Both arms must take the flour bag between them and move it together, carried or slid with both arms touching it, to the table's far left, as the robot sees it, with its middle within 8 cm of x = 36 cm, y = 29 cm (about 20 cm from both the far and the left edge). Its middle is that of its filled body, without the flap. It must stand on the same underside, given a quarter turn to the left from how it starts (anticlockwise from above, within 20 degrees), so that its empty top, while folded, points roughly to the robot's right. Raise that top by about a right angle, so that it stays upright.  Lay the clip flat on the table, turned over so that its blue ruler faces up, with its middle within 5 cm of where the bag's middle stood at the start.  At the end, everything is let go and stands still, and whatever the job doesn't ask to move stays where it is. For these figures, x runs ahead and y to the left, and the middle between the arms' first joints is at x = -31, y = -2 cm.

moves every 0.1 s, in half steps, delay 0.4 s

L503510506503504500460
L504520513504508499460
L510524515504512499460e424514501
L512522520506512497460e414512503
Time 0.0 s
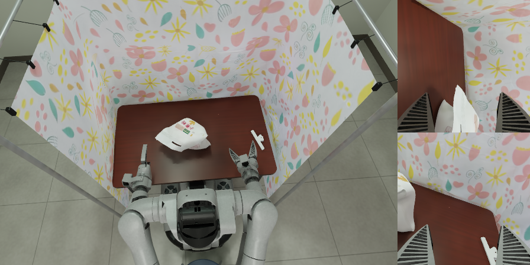C560 R556799400493536593593468519119e530764241 L426801390494538592500408538119e451763227

L509526517504512499460
L506518511503508500460
L509516511504508499473
L509520514506510497495
L509524517506512500500e458518518
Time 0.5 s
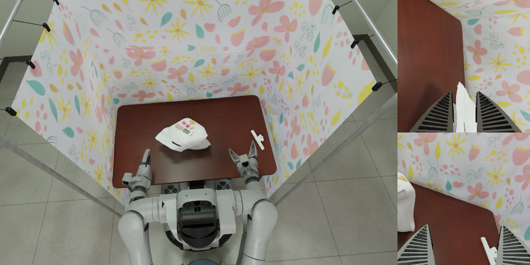C560 R556799400493536593593468519119e530764241 L428806393501535594502406535034e440766228

L510522518506512500500
L510524518504512499500
L507516513504508499500
L507516513504508499500
L507520515504510499500
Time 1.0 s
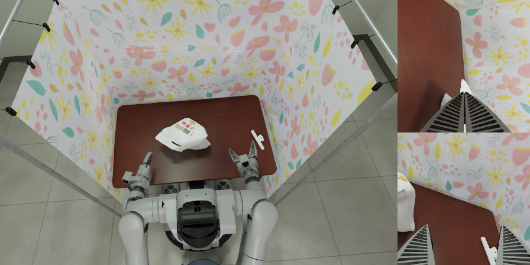C560 R556799400493536593593468519119e530764241 L429812396509531595504405531000e432770231

L507522515504512499500
L509522517506512497500
L509524517507512498500
L504516513504508499500
L504516513503508500500
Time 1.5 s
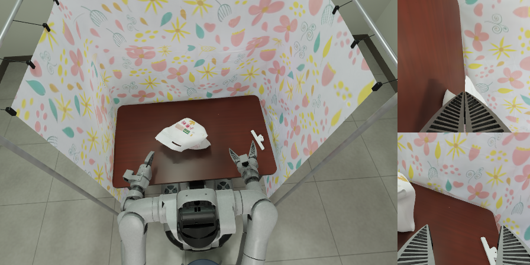C560 R556799400493536593593468519119e530764241 L431817399517528594505404527000e424773235

L507518515504510499500
L509522517504510499500
L510522518504510499500
L510522518506512500500
L507518515506510500500
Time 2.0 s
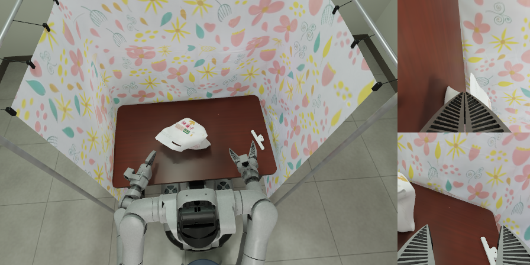C560 R556799400493536593593468519119e530764241 L432822403526524594506403523000e418777241

L512514517503508500500
L516512521503508500500
L517510522503508500500
L517510522503508500500
L517510522503508500500
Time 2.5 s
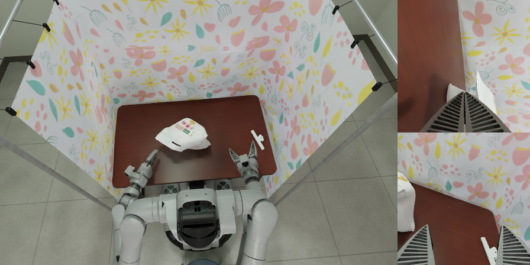C560 R556799400493536593593468519119e530764241 L434827407534520592506402519000e412781249

L516512524503508500500
L510508515503506500500
L512502517500506500500
L517502520
L520500522501506499500
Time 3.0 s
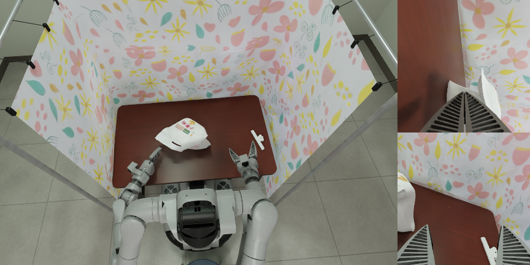C560 R556799400493536593593468519119e530764241 L439830412540517590507402516000e408784256

L519500524
L519500524501506501500
L519502524
L516504521500504500500
L517466520500504500500
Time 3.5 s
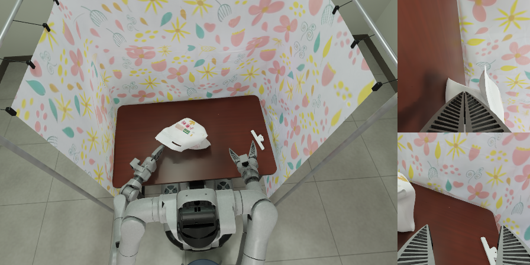C560 R556799400493536593593468519119e530764241 L442831416544517588507401515000e406787262

L523426517500506500500
L518398507
L511394494
L513398496
L517400503
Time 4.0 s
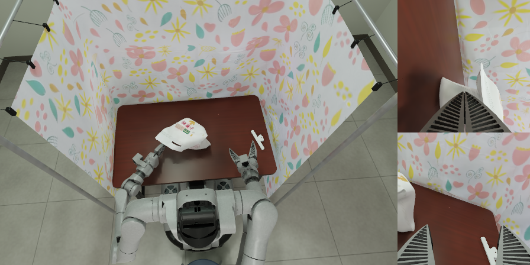C560 R556799400493536593593468519119e530764241 L447827422548517586507401515000e405789267

L524410521
L532420539
L523448534
L510472521
L507490513
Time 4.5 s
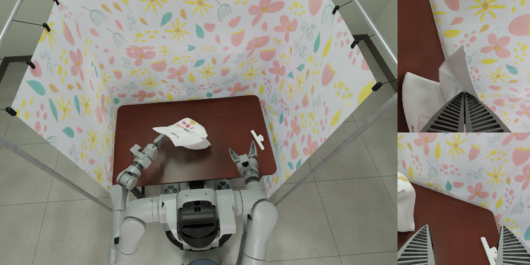C560 R556799400493536593593468519119e530764241 L451801423549517586508401515000e404787265

L509494511
L506494511
L503496511
L503498508
L503500508
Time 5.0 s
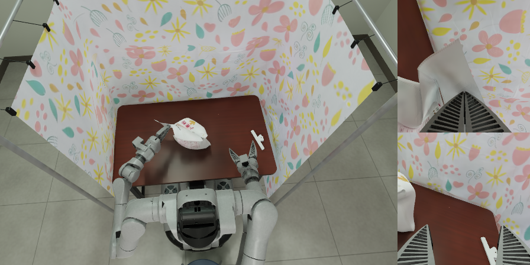C560 R556799400493536593593468519119e530764241 L456793429549516586508401514000e403790272

L503500508
L503500511
L503500511
L502500510
L502500510
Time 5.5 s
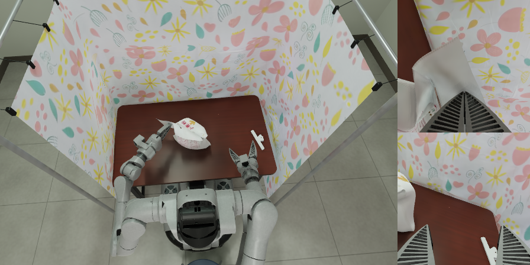C560 R556799400493536593593468519119e530764241 L457791431549516586507401514000e403791274

L502500510
L502500510
L500502506
L499504501
L499504501
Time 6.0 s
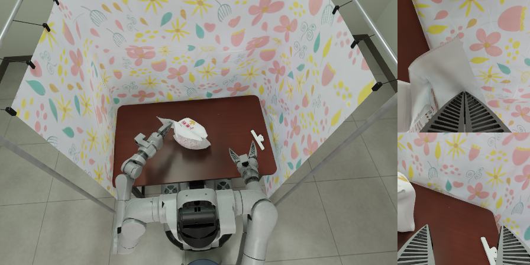C560 R556799400493536593593468519119e530764241 L458790433549516586507401514000e403791276

L499504501
L499504501
hold
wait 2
R493504499497500506490 L490504493
R484508499496500513490 L481508488
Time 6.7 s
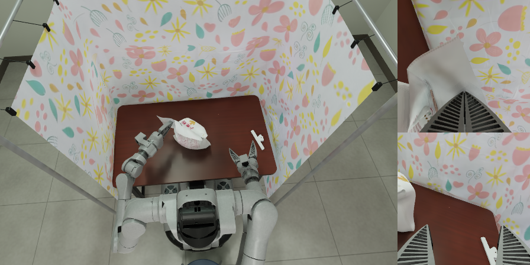C560 R556799400493536593593468519119e530764240 L459791433549516586508401514000e403792277

R480506500495500517500e528514497 L481508482
R482506502495500517500e542518494 L481508479
R484506502495500511500 L486508483
R484506502495500511490 L486510483
R482506502496500516490e523514502 L483508483
R480506500496500516495e527516501 L481510482
R482508499495500514500 L481510482
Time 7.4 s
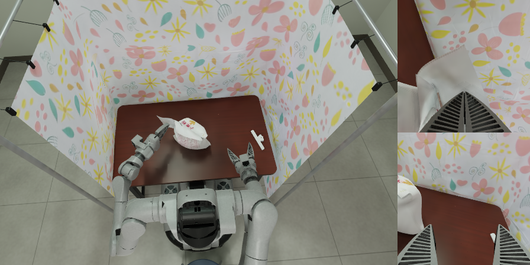C560 R552802400489539591596480520108e534766240 L453793431548516586508401514000e403790274

R484504502496500513500 L486508483
R487504502496500513490e514518508 L488512486
R484506502495502514490e520520508 L489518489
R482508502495500514500 L486522489
R480506503495500514500 L484524490
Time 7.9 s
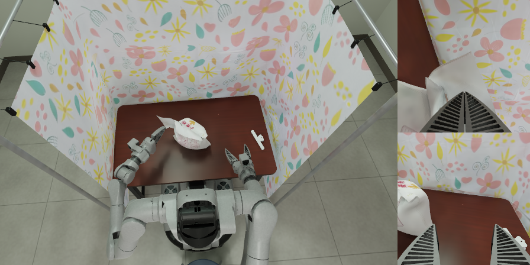C560 R547805399484542589598493521098e537769241 L448795427548516586508401514000e401787270

R487506502496500513500 L486520492
R484504502496500513489e507516510 L490522496501500501500
R486508500495502514489e513516510 L494526500
R483508500495500514500 L497526500
R483508500495500514500 L496524501
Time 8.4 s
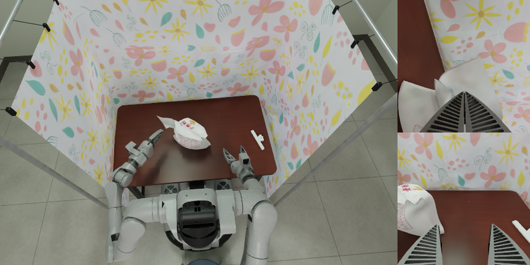C560 R543807399479544587598506520087e538773244 L444800425549516586507401514000e401786268

R484508502495500514500 L497524503501500499500
R486510500495500514490e506516514 L499524504
R484510502495502514490e511516511 L499524504
R484512499493500513500 L499524504
R484510499495500514500 L499524504501500499500
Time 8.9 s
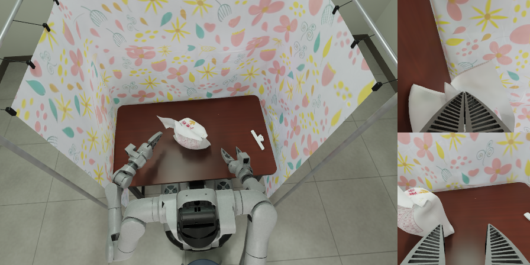C560 R539809399474545585596520519076e538776247 L442807425548516586508401514000e401787268

R484508502496500516500 L497524506
R484510502495500514490e507514513 L497524506
R483510500495502514490e513514510 L497524506503500500500
R484512499493500513495 L499524504
R486512500493500513500 L499524504
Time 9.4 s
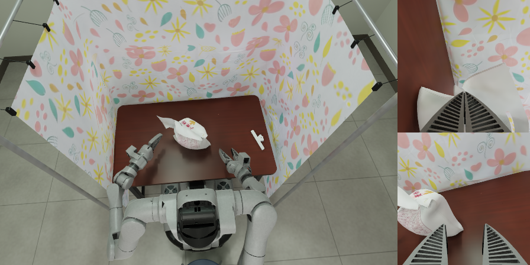C560 R534811399468546583593533518065e537780251 L441814427548515587507401513000e402788270

R483508503495500514500 L499524504
R483508500496500516490e513510507 L500524508
R483510500495502517490e520508503 L503522511
R487514499493502513500 L503520514
R484514499493500513500 L503520514
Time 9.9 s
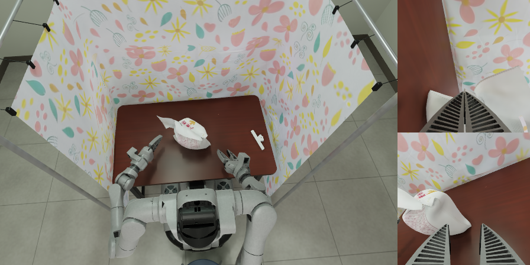C560 R530814398462546581588545515054e537783254 L440822428547515587507401513000e402789272

R484510502495500514500 L502520513501502499500
R484508502495500514489e518510504 L506516517503504497500
R483508500495500514489e525508500 L510512521503506500500
R489512500495500511500 L512508525503506500500
R487510502495502514500 L510506527503506500500
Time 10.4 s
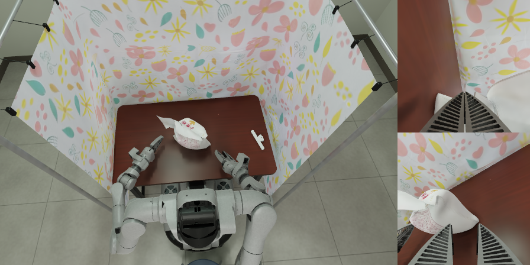C560 R526816398457544579581557512044e537785257 L440828431547515587507401513000e402791277

R484510502495502514500e513504501 L510506524501506499500
R486510500495500514490e525504497 L512500525501506499500
R486514497495500514490 L515498525503508500500
R487514499495500514500 L515496525503508500500
R484506502495500514500e520504500 L513496527503506500500
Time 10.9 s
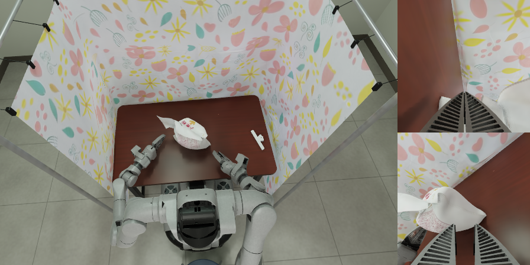C560 R522818398452543577574567509032e538787259 L442833435551513585507401511000e401792284

R484506502495500514500e528504497 L515496528503506500500
R486512500495500511490 L516496527501508499500
R482514499495500514490 L515496525501510499500
R479510499495500517500e518502498 L516494524503510500500
R477508500495500517500e524502495 L516494527503508500500
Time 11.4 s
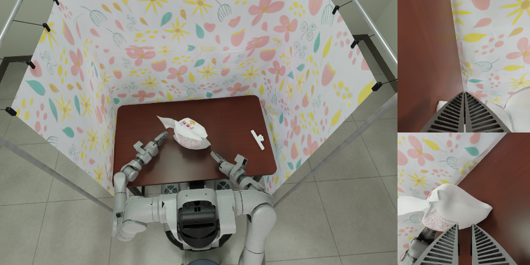C560 R517820398446539575563577505021e542788259 L446834442556512582507401510000e399792295

R487514499495500511500 L513494524503508500500
R483514500492500514496 L516492521503510500500
R477510503492500517500 L520492519501512499500
R476510505493502518500e509506506 L521492518501512499500
R476510505493502518500e514504503 L519492518503512500500
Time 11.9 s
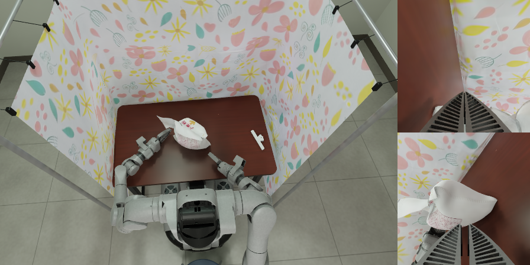C560 R513823397441535573553585501011e546789259 L451835448562511578507401509000e398790306

R482516505493500516496 L517490514501512501500
R480512509495500514500 L513488513500510500500
R479506510495500514500 L513490510501510499500
R480504509496500513500 L511494508501508499500
R480506509497500511500e507508510 L509490511501506499500
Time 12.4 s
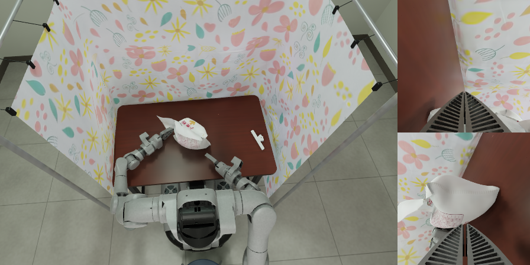C560 R507826398437531571539592495002e546790261 L457835451570511571508401508000e397787319

R482502507497500511500e510506507 L510492507500506500500
R489504509497500509500 L509492506500506500500
R489504509496500507500 L507494504501506499500
R489502509497500506500 L506494506501506499500
R487500507499500507500 L503492506
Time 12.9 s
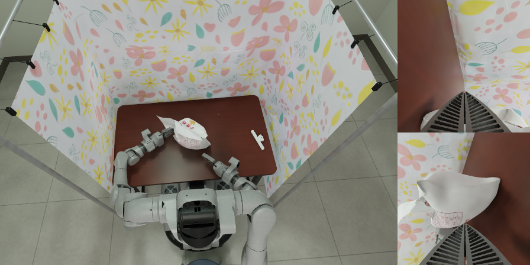C560 R503828400434527570529595491000e546792264 L461835453575511566508401507000e397783328

R489500506499500507500 L503492506501502501500
R489500506499500507500e509504506 L506496503500504500500
R487500504499498507500e510504507 L506496503e499484524
R493502507499500504500 L504492504501504499500
R490500507499500504500 L497492509
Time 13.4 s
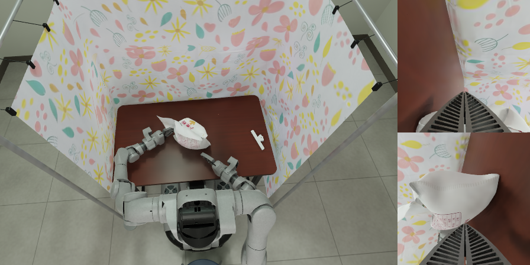C560 R501830401433525570524596488000e546793266 L463835454577510562508401506000e397780334

R489500506499500507500 L499492510501502501500
R490500507499500507500 L503494506500504500500
R490500507499500507500 L506492503
R489500506499500507500 L507492504501504499500
R490498504 L506494503e506488520
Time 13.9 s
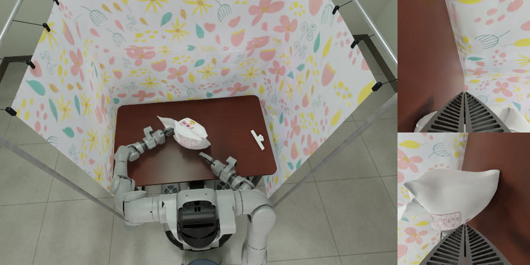C560 R499830402432523569519597487000e546794267 L465835455579511560509401506000e397777338

R493496502 L500490506
R496494501e508502500 L501494501
R496496501e508502500
L501496499
L501496499
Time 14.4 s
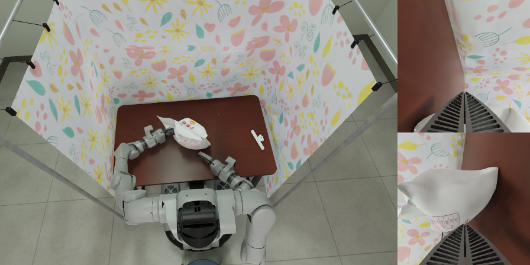C560 R497831403431521569515598485000e546795269 L466835455581511558509401506000e398774343

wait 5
R494500509 L506498491
R489500517 L511498483
R486496526 L514506472
R488496527500500500500 L515508470
R486496528 L516508469
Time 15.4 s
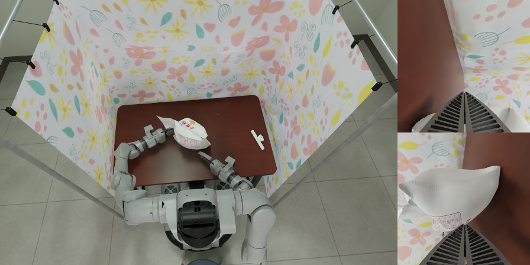C560 R496831404431521569515598485000e546795269 L466834455581510558509401505000e398775342

R485494530 L516508469
R486494526 L517508471
R488488521 L514508474496502499500
R488486519 L511508477496500499500
R488484519503498503500e510510518 L500508477497496500500
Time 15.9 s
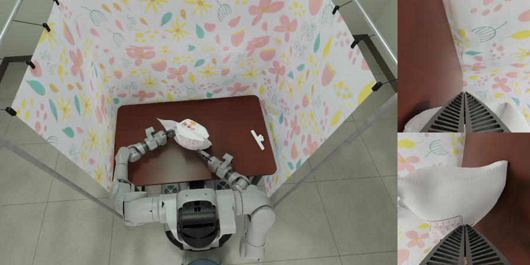C560 R493832409431522569515598484000e545797273 L468833451580510559509400505000e397780333

R486484520501496501500e512510522 L494508477499492499500
R489484517 L498510479
R486484517 L495510482497494497500e494506469
R483484520503496503500 L490508482497492500500
R482484521503496503500 L486508480497492500500
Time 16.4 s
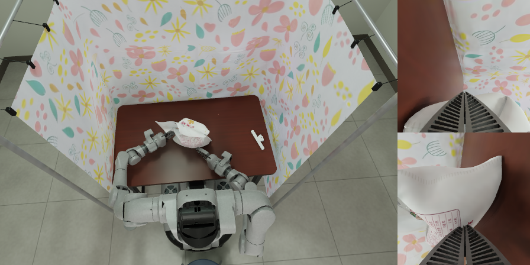C560 R492833413431523569516597483000e545799277 L466833449577510563509401505000e396783325

R483482523503496503500 L486510480497492500500
R488482516 L498508482
R485482516 L500508483497496500500
R481482520503496503500 L493508485497492500500
R479482524503496503500 L487508485497490497500
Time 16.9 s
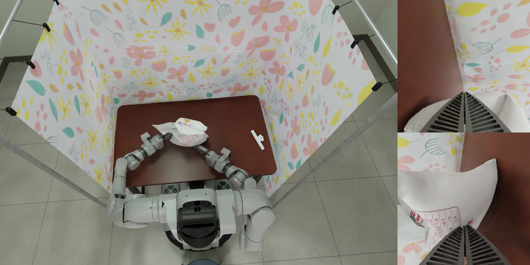C560 R491833417430524567517597483000e545800282 L459833448570510570508401506000e394786315

R479482524503496503500 L488506483497492497500
R480482517 L497506486499496499500
R478482517 L497506486499494499500
R475482520503494503500 L490504487499492499500
R474482524503494503500 L488504486499490499500
